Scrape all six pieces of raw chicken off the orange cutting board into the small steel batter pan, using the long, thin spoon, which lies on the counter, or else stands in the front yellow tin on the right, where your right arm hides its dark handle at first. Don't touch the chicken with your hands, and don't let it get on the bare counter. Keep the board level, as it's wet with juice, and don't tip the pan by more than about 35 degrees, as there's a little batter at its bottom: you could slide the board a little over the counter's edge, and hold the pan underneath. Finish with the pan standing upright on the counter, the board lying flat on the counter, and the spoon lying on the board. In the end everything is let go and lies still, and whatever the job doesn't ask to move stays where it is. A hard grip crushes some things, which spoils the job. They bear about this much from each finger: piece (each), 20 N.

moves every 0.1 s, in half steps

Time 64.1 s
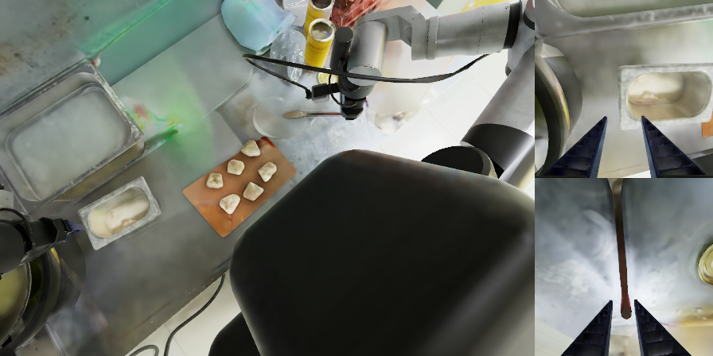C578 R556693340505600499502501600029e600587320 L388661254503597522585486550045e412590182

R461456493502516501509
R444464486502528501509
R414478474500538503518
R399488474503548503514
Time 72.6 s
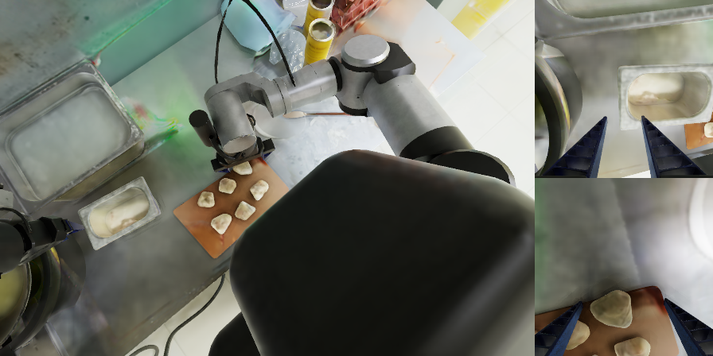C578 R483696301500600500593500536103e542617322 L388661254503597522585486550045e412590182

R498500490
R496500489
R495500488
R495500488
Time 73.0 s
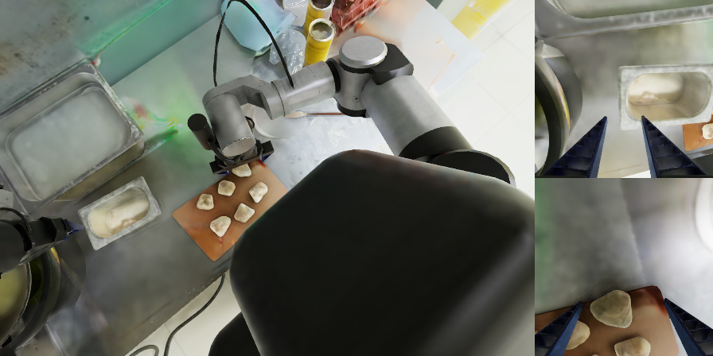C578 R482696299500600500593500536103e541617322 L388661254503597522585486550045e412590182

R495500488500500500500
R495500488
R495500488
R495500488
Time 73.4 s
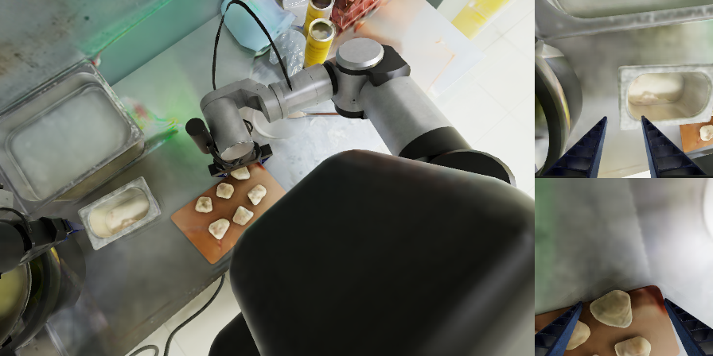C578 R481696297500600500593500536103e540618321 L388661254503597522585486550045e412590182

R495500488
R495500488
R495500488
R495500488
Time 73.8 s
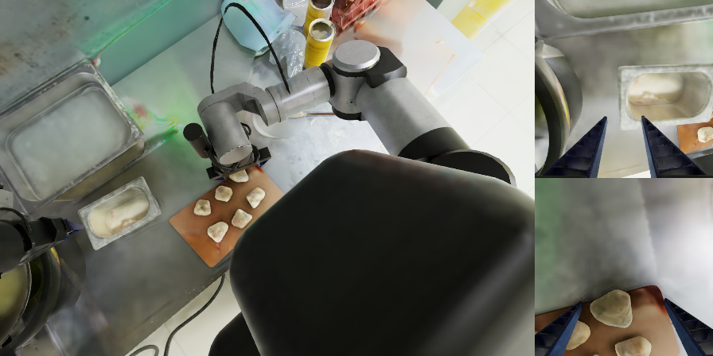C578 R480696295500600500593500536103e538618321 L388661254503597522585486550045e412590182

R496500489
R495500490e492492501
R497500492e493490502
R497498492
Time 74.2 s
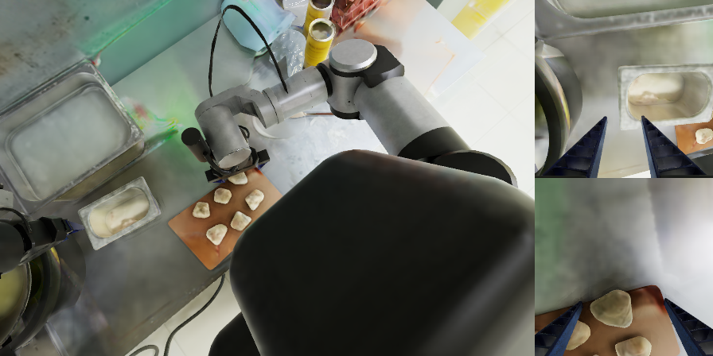C578 R479696294500600500593500536103e537617320 L388661254503597522585486550045e412590182

R495500490
R493500486
R495500488
R496500489
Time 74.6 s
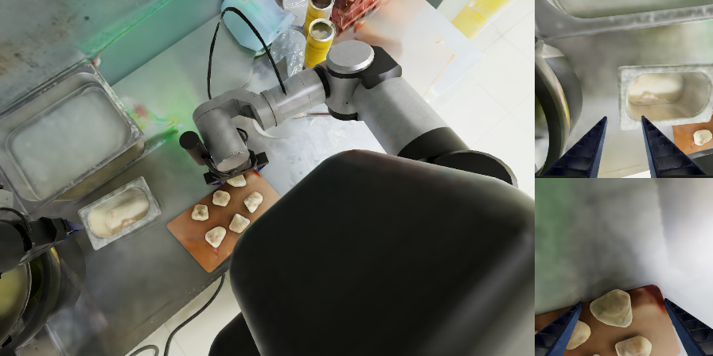C578 R478696292500600500593500536103e536617320 L388661254503597522585486550045e412590182

R495500488
R495500488500500500500
R497500492
R497500495
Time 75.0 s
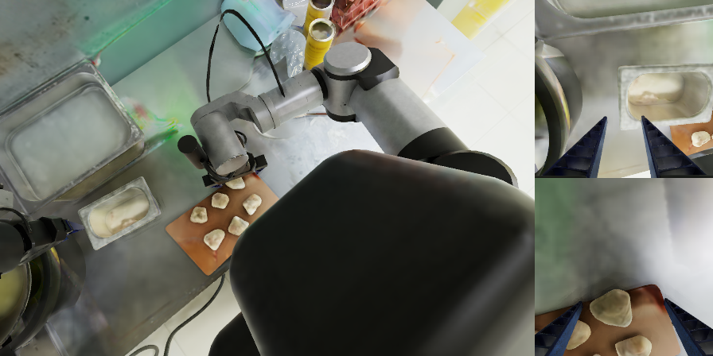C578 R478696290500600500594500535103e535617319 L388661254503597522585486550045e412590182

R495500490
R495500488
R495500488
R495500490
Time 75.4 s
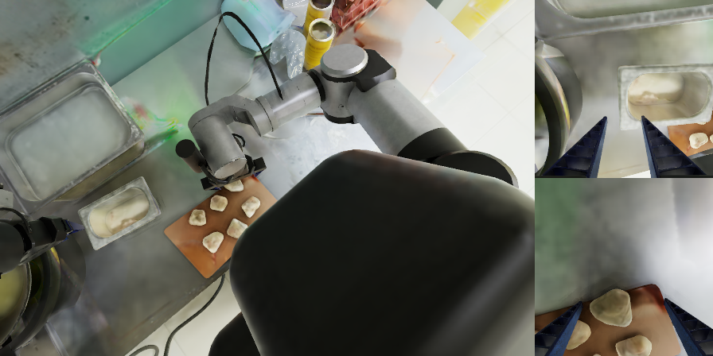C578 R477696289500600500594500535103e533618318 L388661254503597522585486550045e412590182

R495500490
R494500489
R497500492
R497500492
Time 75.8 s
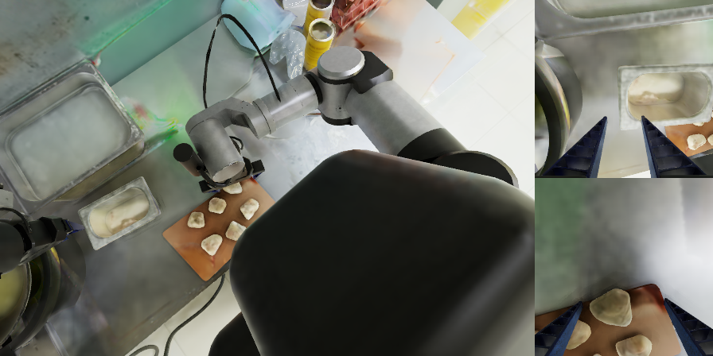C578 R476696287500600500594500535103e532618318 L388661254503597522585486550045e412590182

R497500492
R495500488
R496500489
R495500488
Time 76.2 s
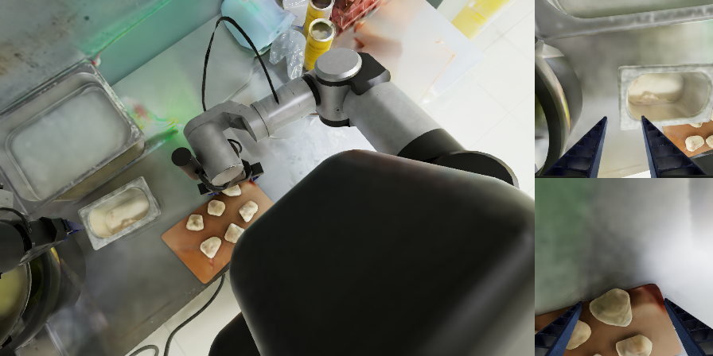C578 R475696285500600500594500535103e531618317 L388661254503597522585486550045e412590182

R494500489
R494500489
R495500490
R496500489e491492498
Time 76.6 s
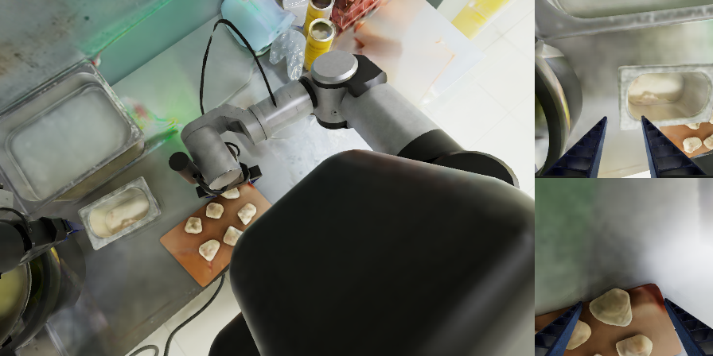C578 R474696283500600500594500535103e529618316 L388661254503597522585486550045e412590182

R496500489500502500500e491492498
R495500488
R493500486
R493500486
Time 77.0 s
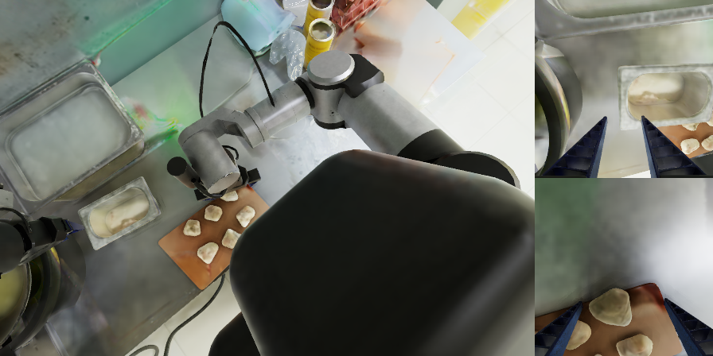C578 R473696281500600500594500534103e528618315 L388661254503597522585486550045e412590182

R495500488
R497500492
R497500492
R495500490
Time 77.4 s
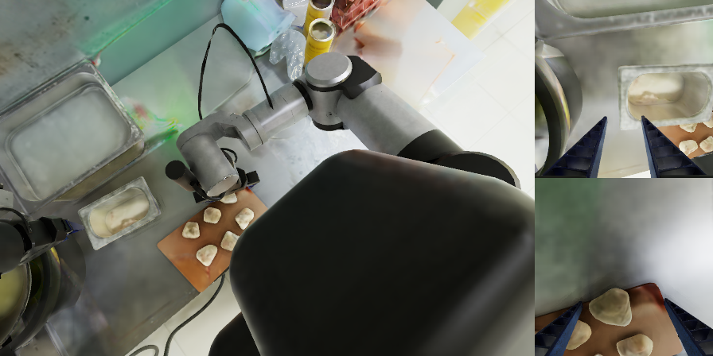C578 R472696280500600500594500534103e527618314 L388661254503597522585486550045e412590182

R494500489
R495500490
R496500489
R495500488
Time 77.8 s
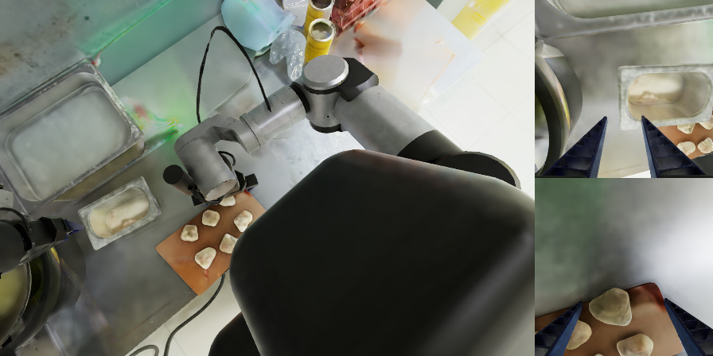C578 R472696278500600500594500534103e525618313 L388661254503597522585486550045e412590182

R495500488
R497500495
R497500495
R495500490
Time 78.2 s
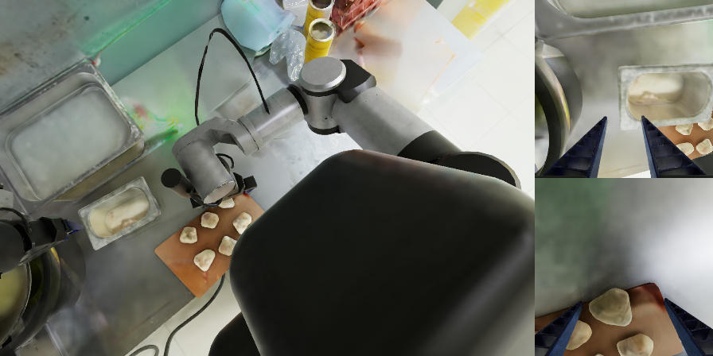C578 R471696276500600500594500534103e524618312 L388661254503597522585486550045e412590182

R495500488
R495500488
R495500490
R495500490
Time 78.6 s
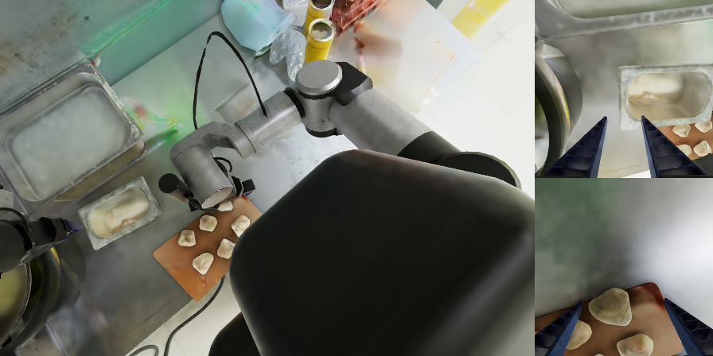C578 R470696274500600500594500534103e523618311 L388661254503597522585486550045e412590182

R495500490
R497500492
R497500492
R495500490
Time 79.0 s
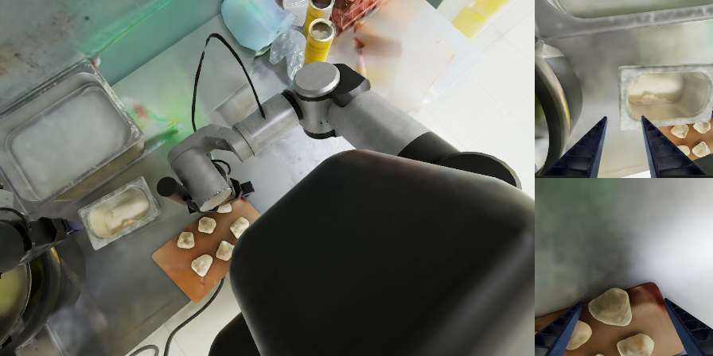C578 R469696273500600500594500534103e522618310 L388661254503597522585486550045e412590182

R495500488e490490497
R496500489e490490497
R495498488
R495498488
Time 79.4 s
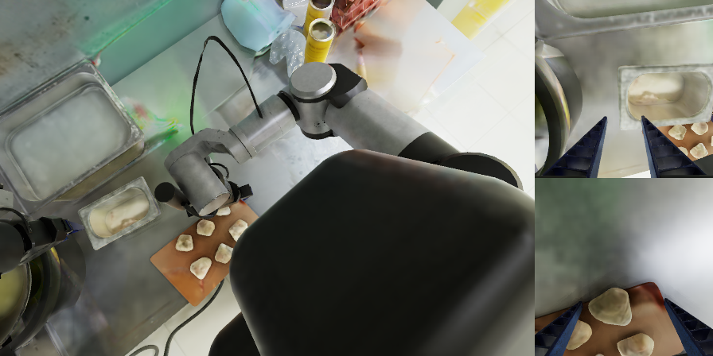C578 R468696271500600500594500534103e520617310 L388661254503597522585486550045e412590182

R495500488
R497500492
R497500492
R495500490
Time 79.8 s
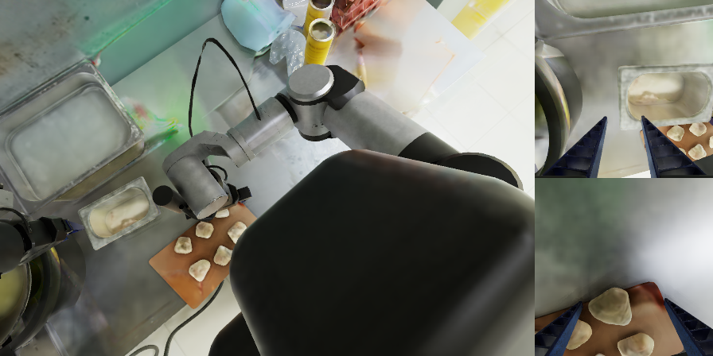C578 R467696270500600500594500534103e519617309 L388661254503597522585486550045e412590182

R495500488
R495500488
R495500488
R495500488
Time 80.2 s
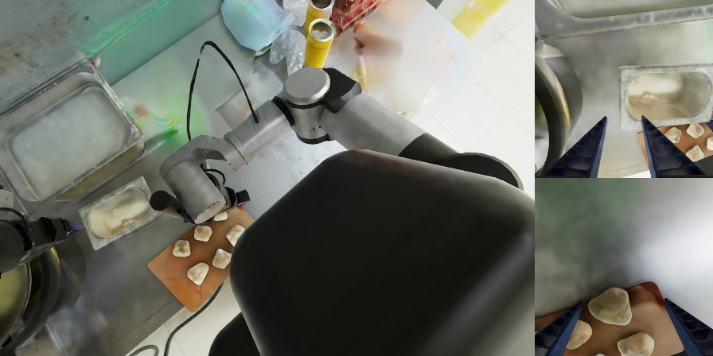C578 R466696267500600500594500534103e518617307 L388661254503597522585486550045e412590182

R496500489
R498500493
R497500492
R495500490e490488497
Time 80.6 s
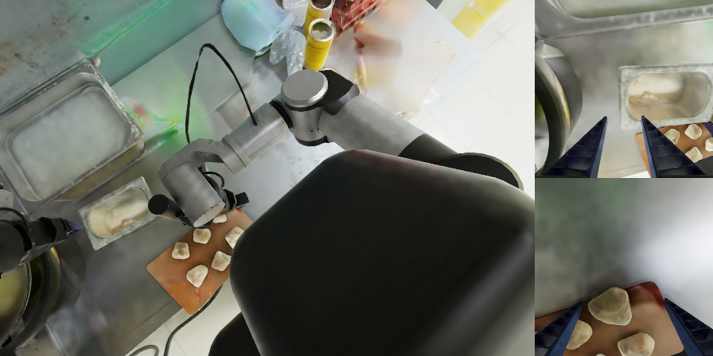C578 R466696266500600500594500534103e517617306 L388661254503597522585486550045e412590182

R494500489e488488495
R495500490
R495500488500502500500
R493500486
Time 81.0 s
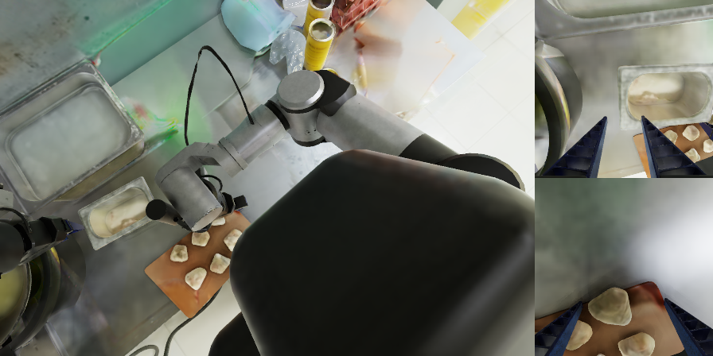C578 R465696264500600500594500533103e515616305 L388661254503597522585486550045e412590182

R495498490
R497498492
R495500490
R497500492
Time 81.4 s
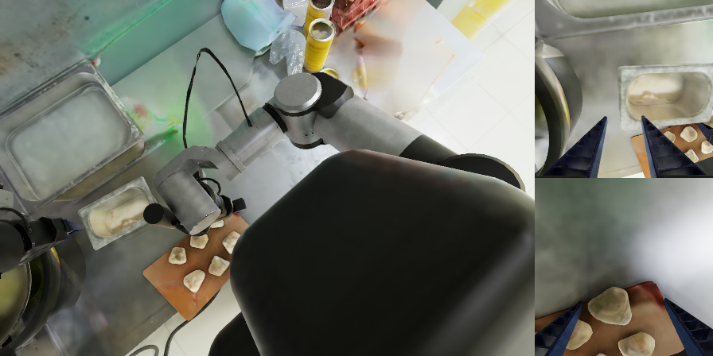C578 R464696263500600500594500533103e514616304 L388661254503597522585486550045e412590182

R498500496
Re496490502
Re496490502
hold
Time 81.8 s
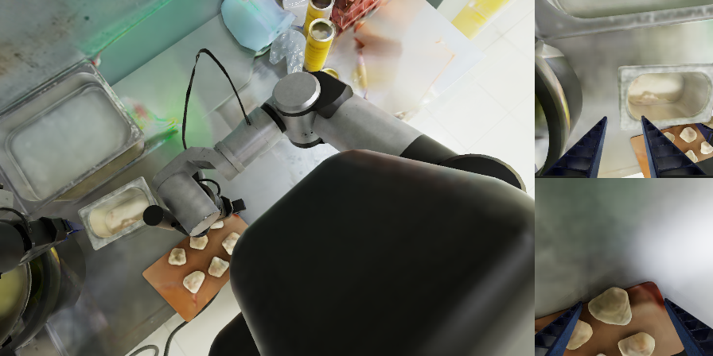C578 R464696262500600500594500533103e513615304 L388661254503597522585486550045e412590182

hold
hold
R503500497
R504500495
R505500494
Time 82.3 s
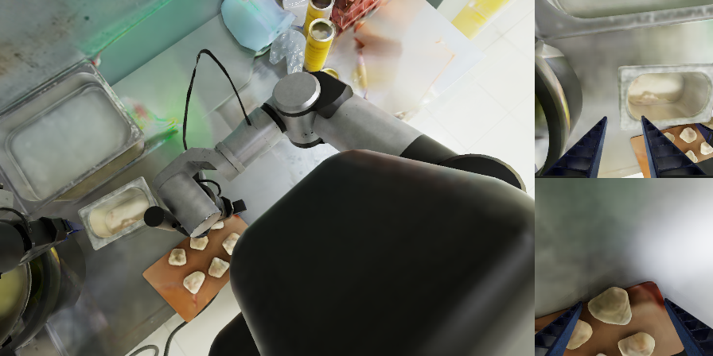C578 R464696262500600500594500533103e513615304 L388661254503597522585486550045e412590182

R507500492
R507500492
R505500494
R503498497
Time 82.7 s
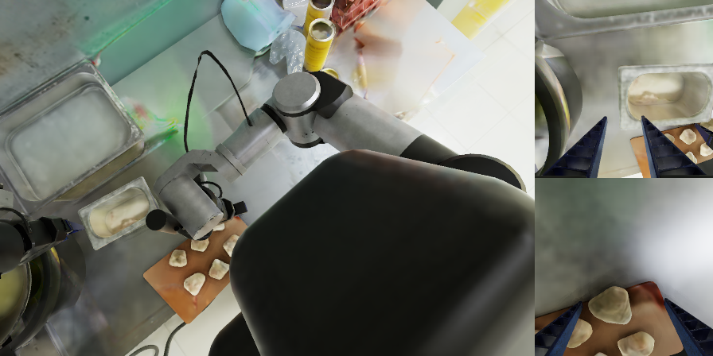C578 R465696261500600500594500533103e513615304 L388661254503597522585486550045e412590182

R500498500
R500486500e495480506
R499474502e493472508
R499450507
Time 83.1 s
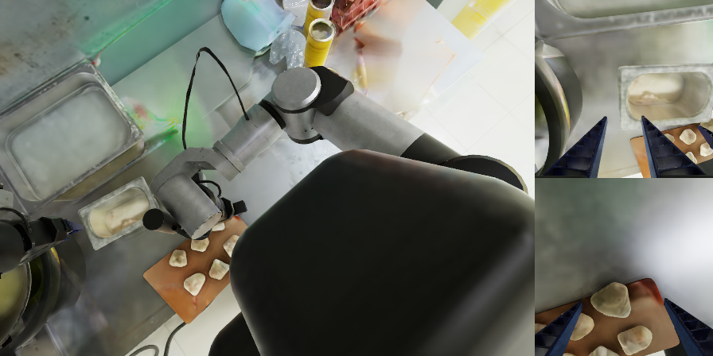C578 R465692261500600500594500533103e513611306 L388661254503597522585486550045e412590182

R503432508502498501500
R522438527503486505494
R544454543503476508494
R576478568508468509487
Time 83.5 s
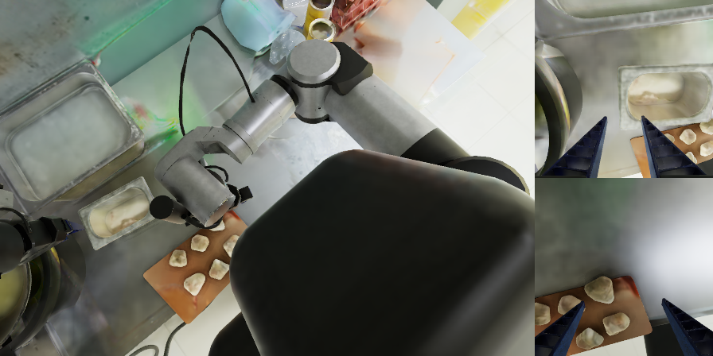C578 R469682267497600502591502541098e517606312 L388661254503597522585486550045e412590182

R594494578508460512490
R604504584508456512486
R604504584508456512490
R606504583508456512486e660490547
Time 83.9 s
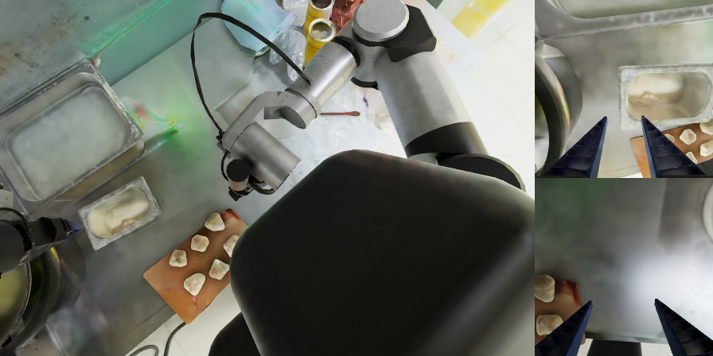C578 R489681285486599506574506567080e542601327 L388661254503597522585486550045e412590182

R606504583508458512490e675484526
R604504581508458512485
R603502583508458512490
R606504583508460512486 L502508501
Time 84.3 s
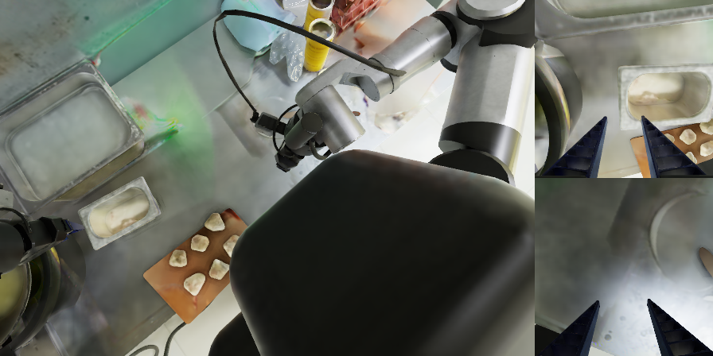C578 R512681306472596506542506590059e582591327 L388661254503597523585486550045e412590182

R606504586508460512490 L502516504
R607504587508462512485 L503532505
R606506591508464512490 L503542508
R605510590508466512488 L503548505
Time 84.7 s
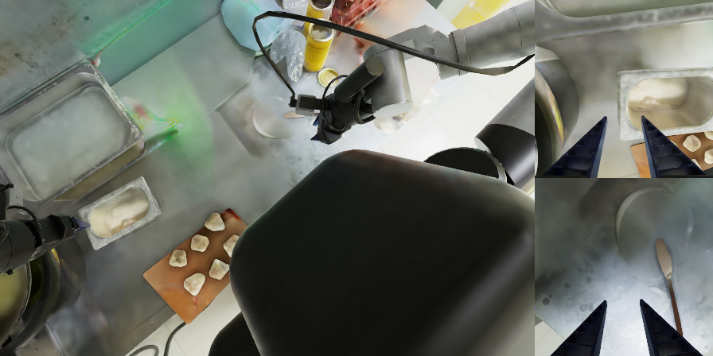C578 R531682322463593501513504599041e604574315 L388667256503597523586486550045e412592183

R606512594508468512492e532452454 L505546507
R609524594508478509494e520472470 L503542505
R611534598509484508500e512488484 L502538507
R605544590509492505500e507502495 L500528503
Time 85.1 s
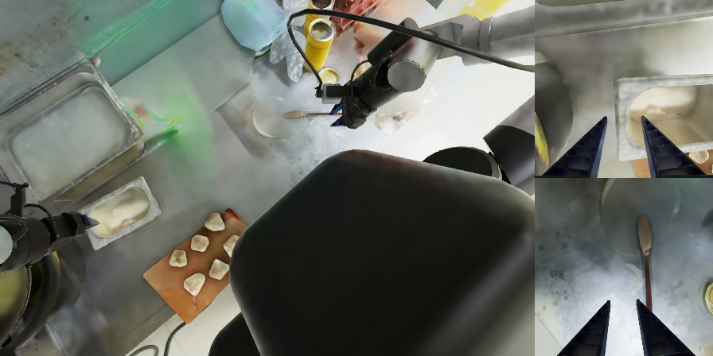C578 R545686332458591497499503600034e608570310 L389674257503597523586486550045e412596185

R594550578509498502500 L502520501
R568544553506502500500 L500510500
R533528523 L501506498
R503510505
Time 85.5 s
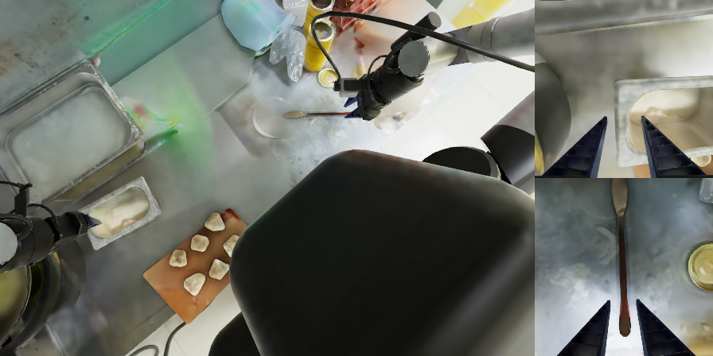C578 R556693340459591499499500600034e608572311 L389676257503597523586486550045e412597186

R499502504
hold
hold
hold
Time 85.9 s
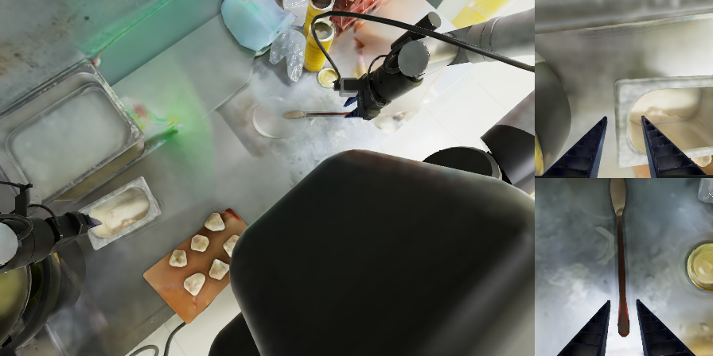C578 R556693341459591500499500600034e608573311 L389676257503597522585486550045e412597186

hold
R497504500500500500500
R498508499
R501510498
R503510500
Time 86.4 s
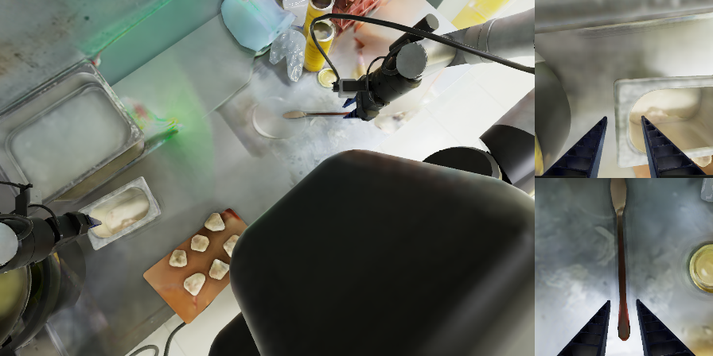C578 R555694341459591500499500600034e608573312 L389676257503597522585486550045e412597186

R501510498
R500510500
R501508498
R503508500
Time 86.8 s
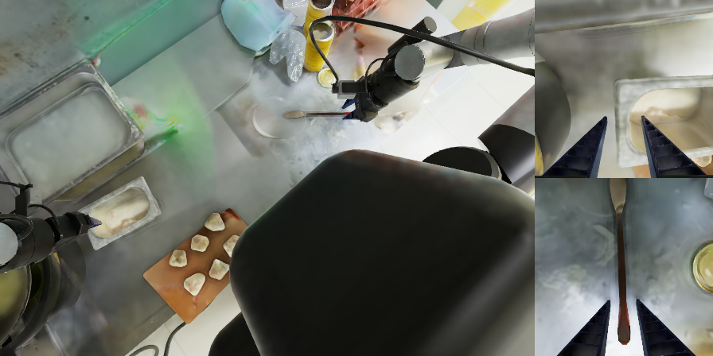C578 R555696341459591500499500600034e607575313 L389676257503597522585486550045e412597186

R503508500
R500500500
hold
R501498498
hold
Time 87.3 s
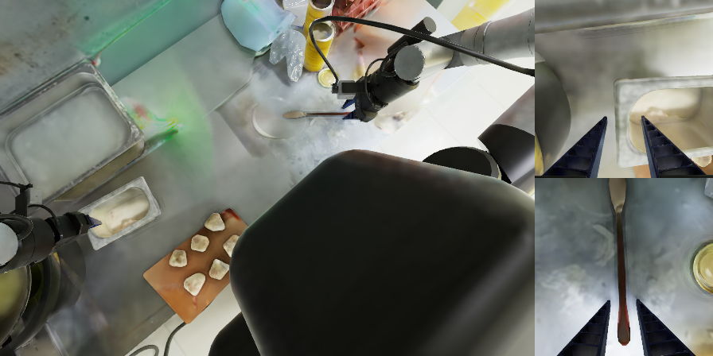C578 R555696341459591500499500600034e607575313 L389676257503597522585486550045e412597186

R501500498500500500466 L500500500500500500460
R500500500500500500466 L500500500500500500460
R500500500500500500480 L500500500500500500470
R500500500500500500488 L502500501500500500485
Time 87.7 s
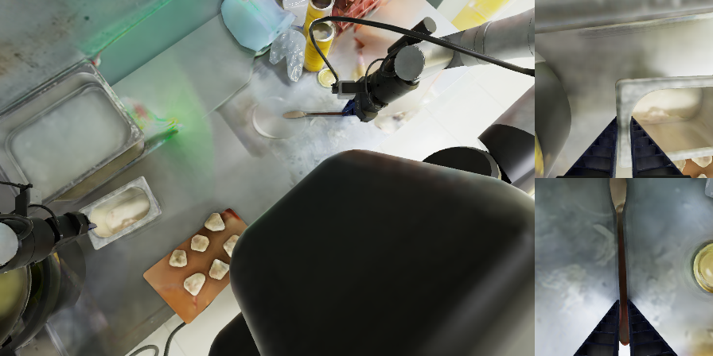C578 R555696341459591500499500600012e607575313 L389676257503597522585486550016e412597185

R500500500500500500489 L502500501500500500485
R500500500500500500489 L502500501500500500485
L503498500
L506496500
L516496493500494500490
L523494488500490500490
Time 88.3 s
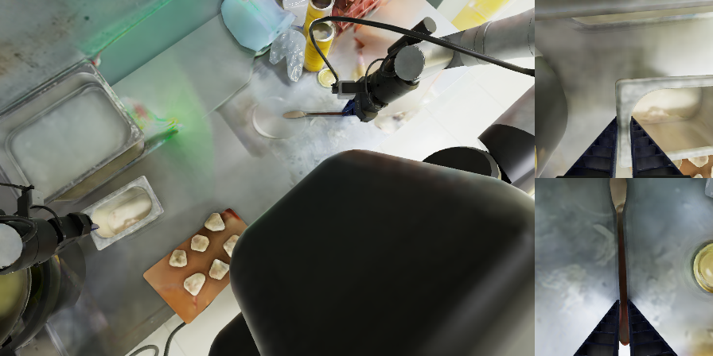C578 R555696341459591500499500600012e607575313 L391676256502598522584486553016e412596184

L536494483500488500490
L544496480500484500490
L549496479500484500490
L549498479502484501490
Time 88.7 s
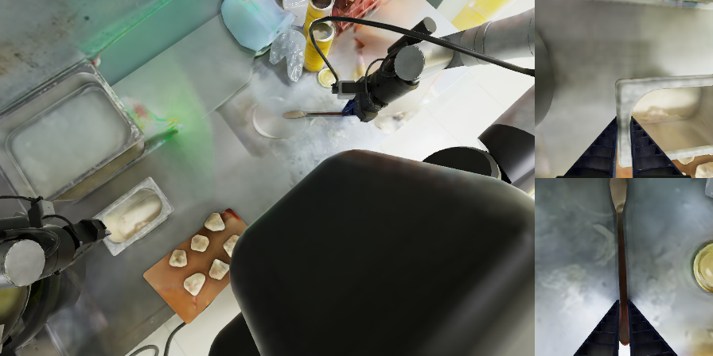C578 R555696341459591500499500600012e607575313 L399676252500598522576486563016e412593177

L545498481502486501490
L541500483500488500490
L528500489500492500490
L516500493
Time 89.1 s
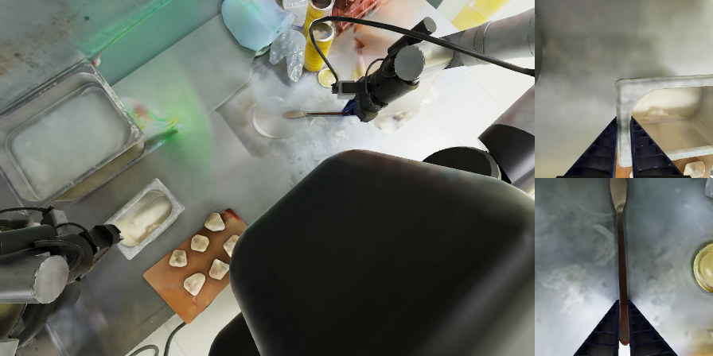C578 R555696341459591500499500600012e607575313 L406676249498598522571486569016e413591173

L505498497500498500521
L501498498500500500521
L498498499500500500517
hold
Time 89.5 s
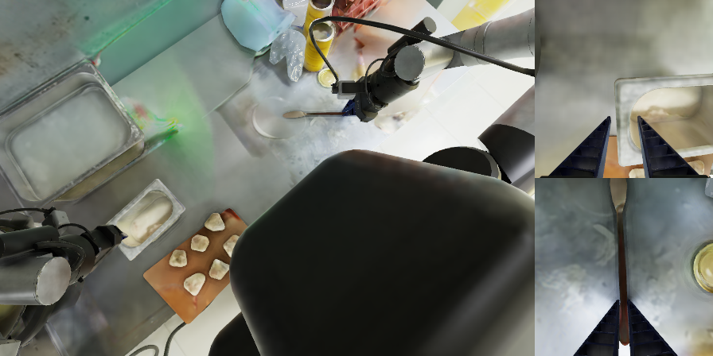C578 R555696341459591500499500600012e607575313 L407676249498598522571486569036e413591173

hold
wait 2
L502500501504502493500
L503500503509502484500
L499504502513500472500
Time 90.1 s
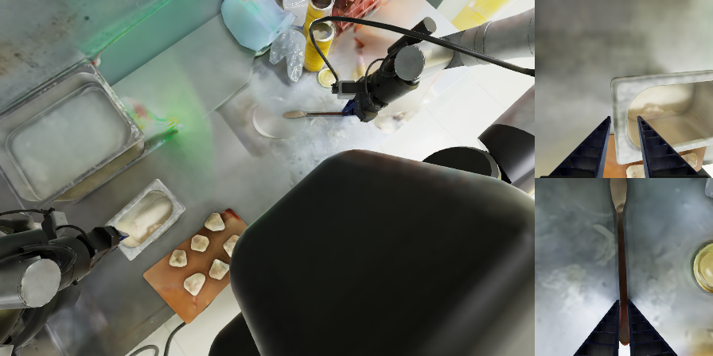C578 R555696341459591500499500600012e607575313 L408676249507596526571476567036e414591172

L500506503516502463500
L497506503517502462500
L502506504518502460500
L499506502513500469500
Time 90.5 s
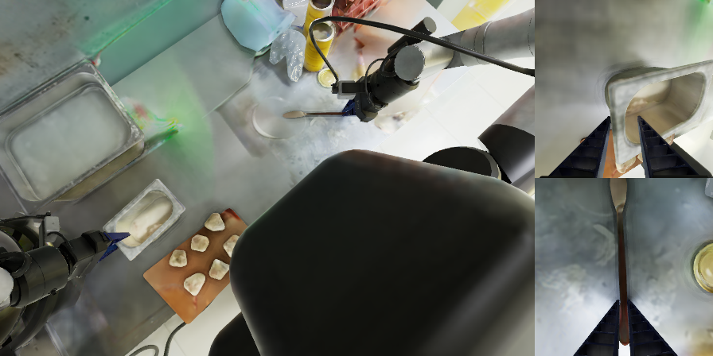C578 R555696341459591500499500600012e607575313 L410676250534586537563450559036e414597172

L496506502508500478500e501540511
L497502503503500490500e502526507
hold
hold
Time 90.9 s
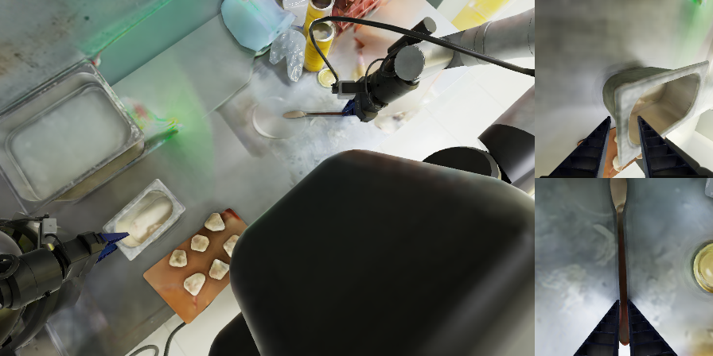C578 R555696341459591500499500600012e607575313 L409677250540583539559444558036e414601173

hold
hold
L500502500500500500464
L500502503500500500464
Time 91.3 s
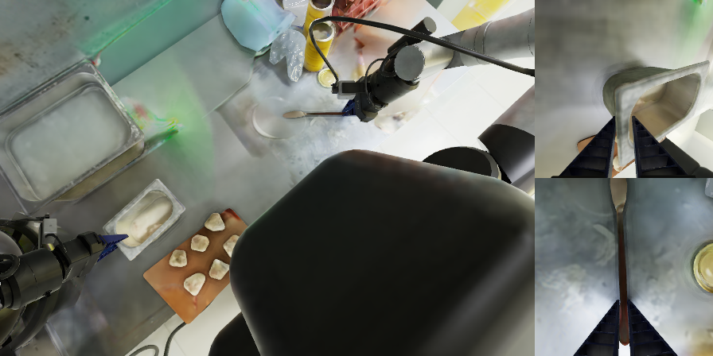C578 R555696341459591500499500600012e607575313 L409677250540583539559444558018e414601173

L500500503500500500479
L500500503501500498486
L500500503503500500486
L500500503502500501486
